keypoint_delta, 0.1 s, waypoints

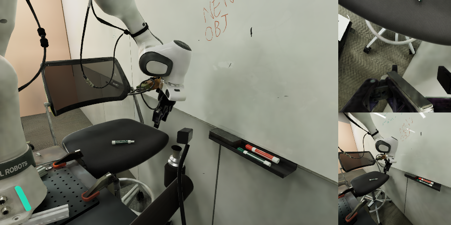R -38 340 795, -24 93 26, 45 -13 88, 62. Camera 395, 0 35 94, 100 0 0

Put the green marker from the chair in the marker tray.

R462509532507502478496505493
